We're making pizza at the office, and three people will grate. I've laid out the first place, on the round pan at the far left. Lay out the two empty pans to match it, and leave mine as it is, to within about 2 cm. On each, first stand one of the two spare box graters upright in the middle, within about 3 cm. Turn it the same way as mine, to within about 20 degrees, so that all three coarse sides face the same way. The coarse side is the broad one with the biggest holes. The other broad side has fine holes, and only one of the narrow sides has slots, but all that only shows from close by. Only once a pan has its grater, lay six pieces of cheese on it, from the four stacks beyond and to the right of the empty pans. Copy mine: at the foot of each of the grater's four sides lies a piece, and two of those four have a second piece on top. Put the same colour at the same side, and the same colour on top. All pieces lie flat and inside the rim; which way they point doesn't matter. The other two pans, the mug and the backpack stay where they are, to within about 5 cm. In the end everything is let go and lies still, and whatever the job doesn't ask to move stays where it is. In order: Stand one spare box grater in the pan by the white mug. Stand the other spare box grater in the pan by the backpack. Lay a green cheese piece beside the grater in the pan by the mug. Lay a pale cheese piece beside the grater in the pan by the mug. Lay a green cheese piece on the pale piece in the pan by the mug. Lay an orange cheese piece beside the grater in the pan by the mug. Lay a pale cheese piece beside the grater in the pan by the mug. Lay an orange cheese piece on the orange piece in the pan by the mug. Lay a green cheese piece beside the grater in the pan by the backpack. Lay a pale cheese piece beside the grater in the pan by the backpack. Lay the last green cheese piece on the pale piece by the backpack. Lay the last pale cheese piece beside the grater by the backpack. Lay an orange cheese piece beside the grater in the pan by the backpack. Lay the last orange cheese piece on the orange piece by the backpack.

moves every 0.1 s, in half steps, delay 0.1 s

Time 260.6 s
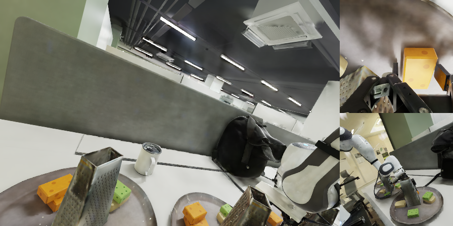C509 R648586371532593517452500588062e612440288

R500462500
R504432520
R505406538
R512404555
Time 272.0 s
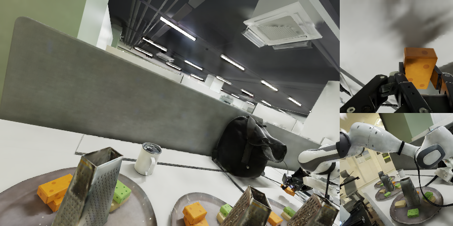C509 R716576432509594534403501524041e675469308

R501504504
hold
hold
hold
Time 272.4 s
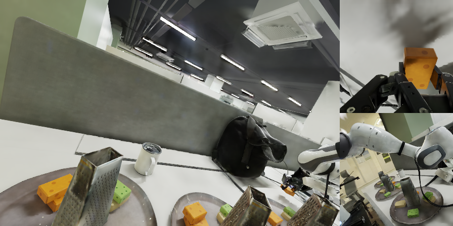C509 R716577432509594534403501524041e675469308

hold
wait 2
R480494490500502500490
R462488483498504500490
R437482469498514500490
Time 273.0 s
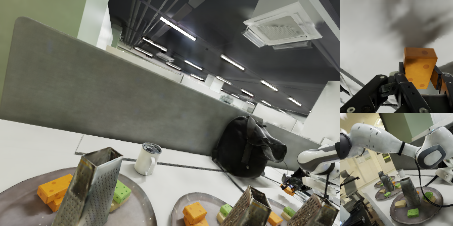C509 R715577433509594534403500524041e675469309

R417476457498524500490
R415470451498528498490
R414464441497530496490
R418462434499534496490
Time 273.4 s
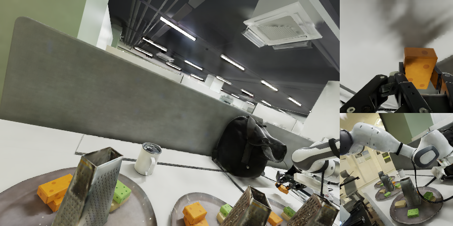C509 R704576431510594533406499533041e669464309

R419460428499536496490
R441466434500530498490
R440464430500532498490
R442464428502534500490
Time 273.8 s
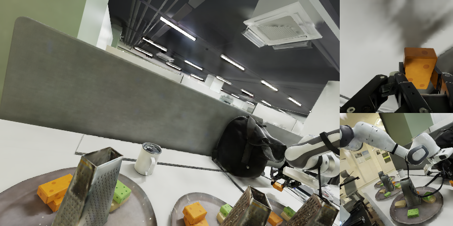C509 R691574426516594529411501546041e657456308

R435462425502538500490
R443466433502530500490
R438466430504532499490
R439466424504534499490
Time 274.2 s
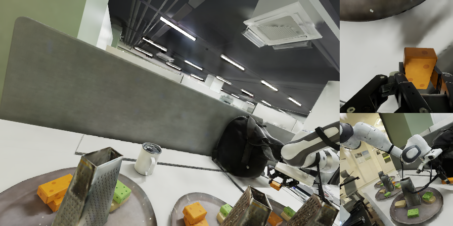C509 R683572421521594527418502558041e648450306

R436466418504536499490
R448470428504530499490
R447472423504530501490
R448474416502530502490
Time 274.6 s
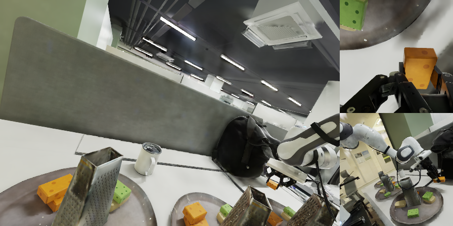C509 R671569414526594524429502570041e637445302

R444474409502532502490
R452476419502526502490
R451480414502518502490
R454484405500512502490
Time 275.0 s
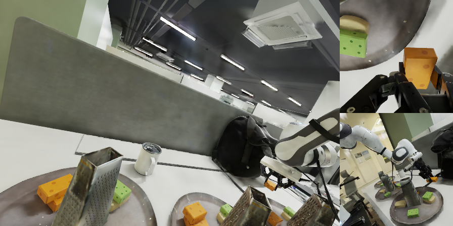C509 R662568406529593521437502578041e628441298

R454486397500508502490
R463486413503506504490
R467490409505504503490
R470496404505504503490
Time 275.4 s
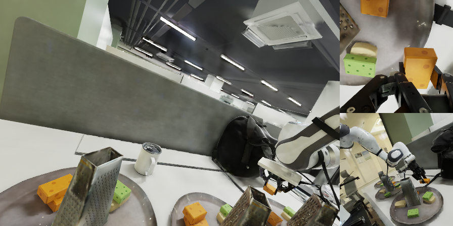C509 R655569396530593520440503580041e622437293

R468502394
R474500407
R479508410
R486510417
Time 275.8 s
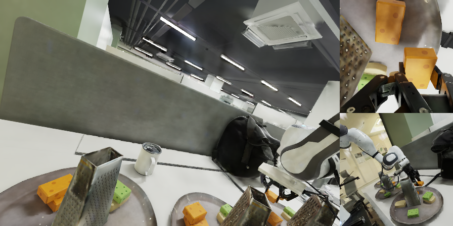C509 R649572385530593520441502580041e619434288

R493512422
R497510429
R497504440
R500504455
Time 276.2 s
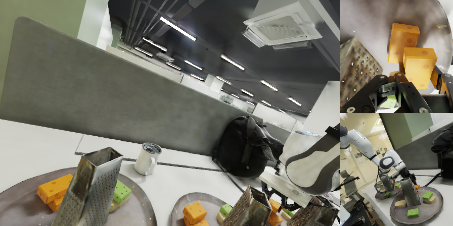C509 R647576377530593519441502581041e616434286

R502504467
R505504475
R504508479
R505512481
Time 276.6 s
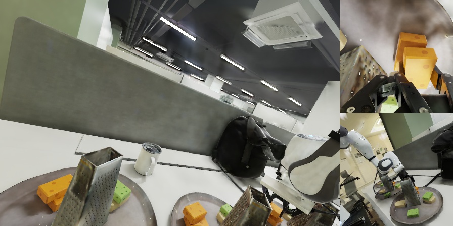C509 R647578374530593519441502581041e615434286

R503516483
R505516485
R506512487
R508506488
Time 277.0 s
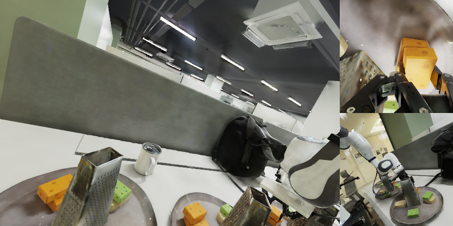C509 R646580372530593519441502580041e615435286

R508502490
R508502490
R506502489
R506502489
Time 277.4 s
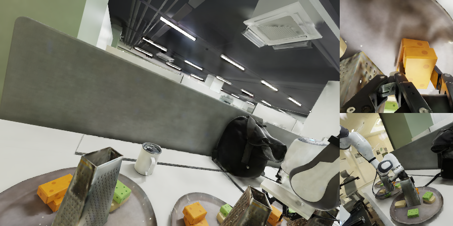C509 R647581373530593521441501581041e615435286

R504502487
R502502487
R502502487
R502502487
R502502487498500500520
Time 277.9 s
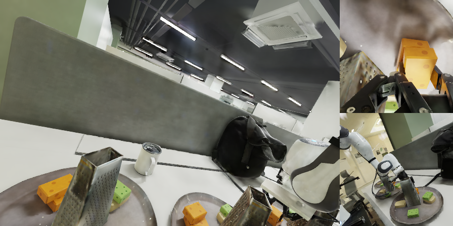C509 R647581373530593522441500581041e615435287

R502500487498500500520
R502500487498500500520
R500498492498500500512
R498480500
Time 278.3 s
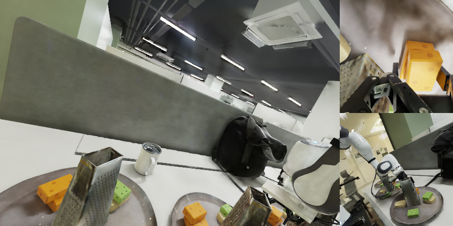C509 R647582371530593521441501581059e615435286

R495466505
R495436505
R498410502
R499390496
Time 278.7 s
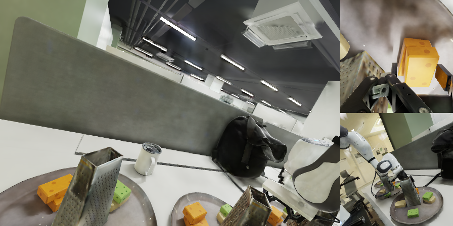C509 R647580372529593522441499581061e615434286

R496380489
R493378483
R492380479
R494384479
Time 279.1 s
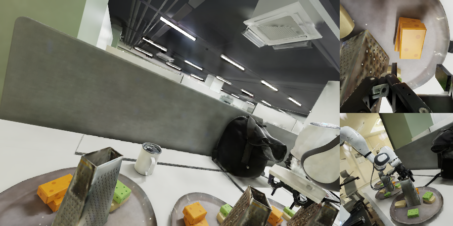C509 R648563374530593523441499581061e618425277

R494386479
R494418479
R494448481
R495476483
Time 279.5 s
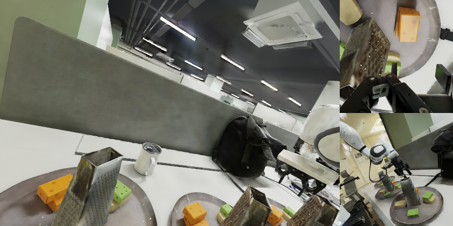C509 R647549373529593523441499580061e623417269

R497488486
R500492490
R499490492
R497490494
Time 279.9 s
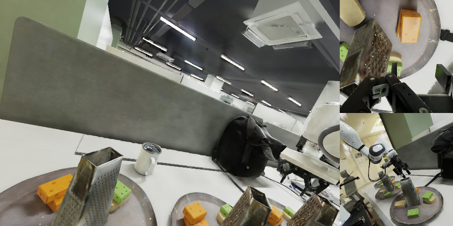C509 R647548372529593522441499581061e624416267

R498490498
R498492500
R500496502
R501498504
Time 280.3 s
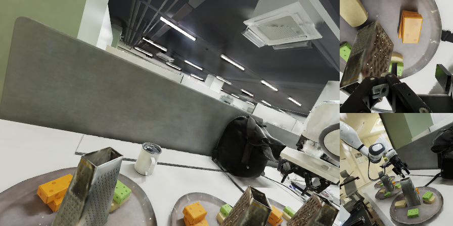C509 R647547371529593521441501581061e624415266

hold
hold
hold
hold
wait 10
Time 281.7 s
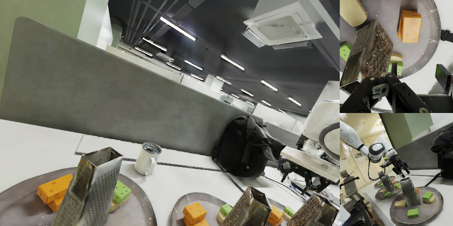C509 R647547371529593521441500581061e625415266

done
